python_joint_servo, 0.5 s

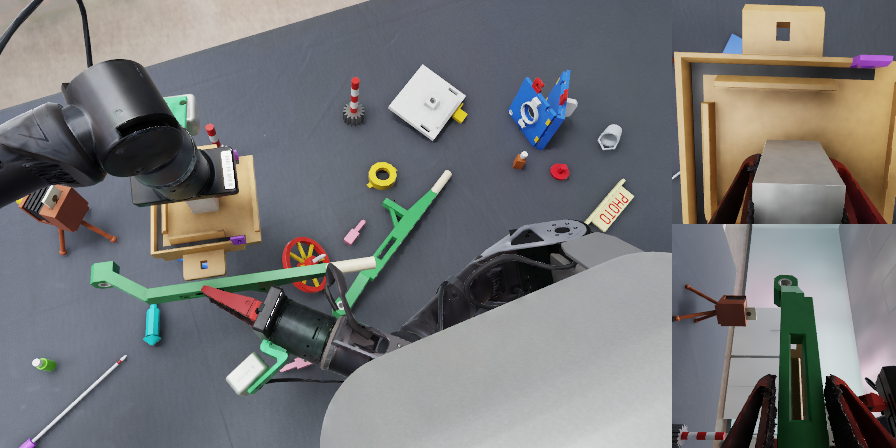R joints -2 169 -53 -124 -66 -21, 364 143 235, 71 71 1, -2 0 100, 24. L joints -50 152 -72 7 85 -66, 478 123 271, 25 -6 -97, -26 -97 0, 32. Camera 169 79 783, 37 -16 -91, -40 -92 0
right.servo_j([-0.030, 2.953, -0.921, -2.157, -1.158, -0.370])
right.gripper.move(0.024)
left.servo_j([-0.872, 2.651, -1.257, 0.114, 1.483, -1.158])
left.gripper.move(0.032)

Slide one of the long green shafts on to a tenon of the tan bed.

right.servo_j([-0.018, 2.938, -0.921, -2.154, -1.146, -0.368])
right.gripper.move(0.000)
left.gripper.move(0.000)
